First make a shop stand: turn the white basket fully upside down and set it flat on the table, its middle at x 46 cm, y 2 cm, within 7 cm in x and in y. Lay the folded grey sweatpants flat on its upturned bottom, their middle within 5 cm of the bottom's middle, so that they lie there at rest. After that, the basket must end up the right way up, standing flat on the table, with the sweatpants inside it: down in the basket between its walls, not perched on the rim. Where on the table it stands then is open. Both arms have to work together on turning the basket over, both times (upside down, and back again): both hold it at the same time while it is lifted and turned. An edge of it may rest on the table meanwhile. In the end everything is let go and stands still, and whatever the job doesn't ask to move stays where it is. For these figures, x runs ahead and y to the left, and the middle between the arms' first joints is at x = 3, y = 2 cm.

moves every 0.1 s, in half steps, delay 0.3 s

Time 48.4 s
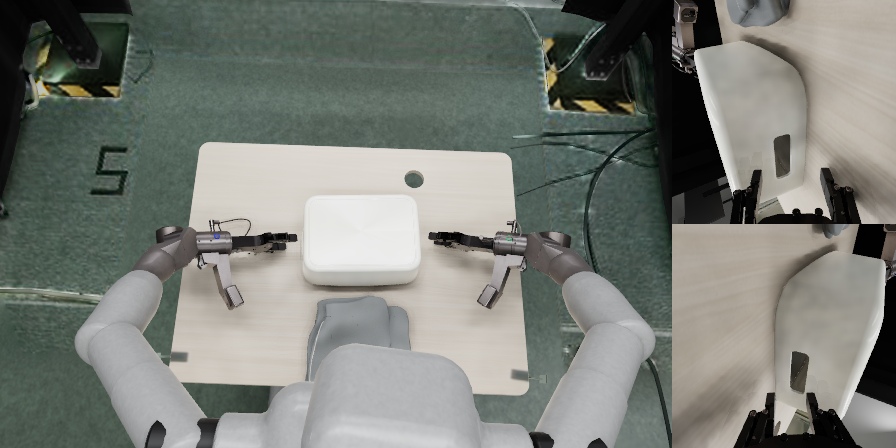C570 R558815350414544526454411499031e612727280 L475816347588544518456590499060e413732280

L500496503
L498496504
L495498503
hold
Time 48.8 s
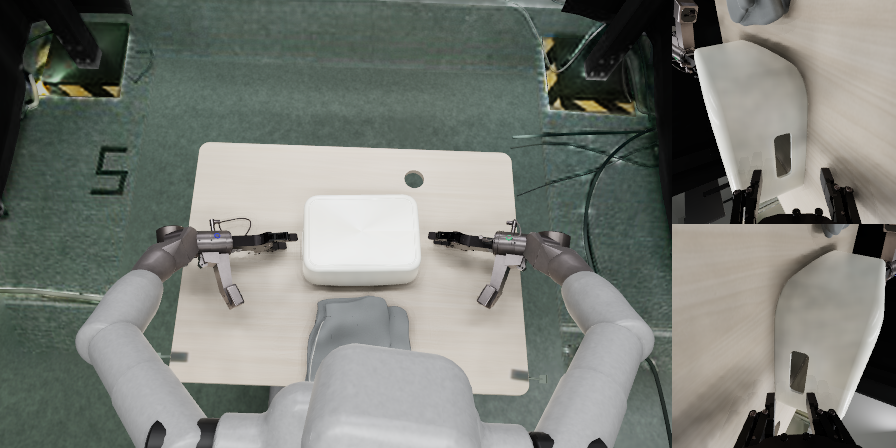C570 R558815350414544526454411499031e612727280 L475816347588544518456590499060e413732280

hold
hold
hold
R497504500500500500487 L503504500502500499460
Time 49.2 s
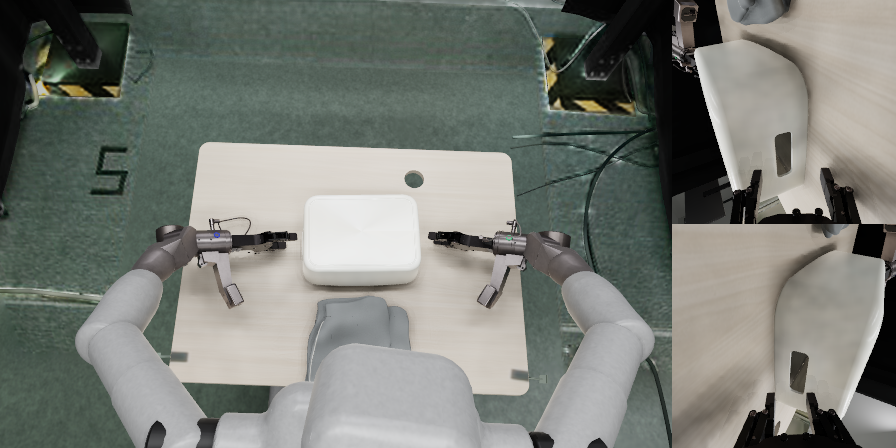C570 R558815350414544526454411499031e611728280 L475815347588544518456590499060e413732280

R494508502502500499487 L506508501502500499460
R490510503502500499491 L512514499500500500471
R487512502 L512516496498500501490
R485512503 L512518496
R485512503 L510518497
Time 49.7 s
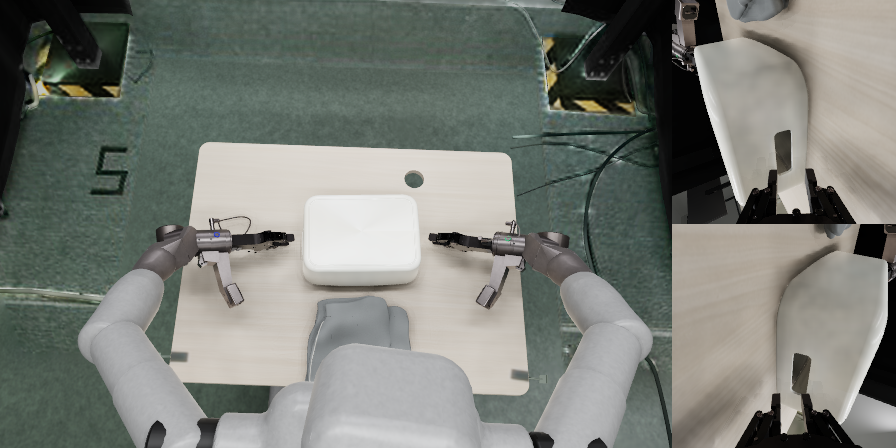C570 R557816350414544526454411499019e610728280 L475816348588543519456590500020e414732280

R483510504 L515516497
R482506503 L518514497
R487502502 L514510495
R488500501 L512506496
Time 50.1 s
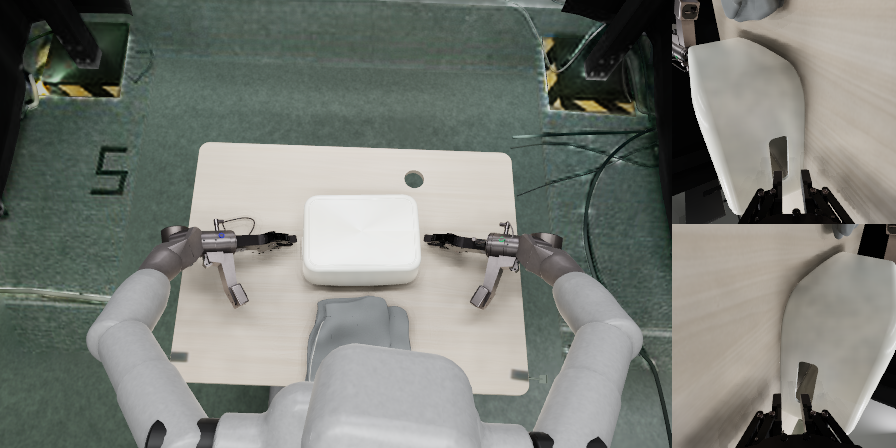C570 R555818350414544526454411499019e608730281 L477818348588543519456590499018e417734281

R486500500 L513504498
R484500502 L516502498
R487500502 L518502497
R487500502 L515502497
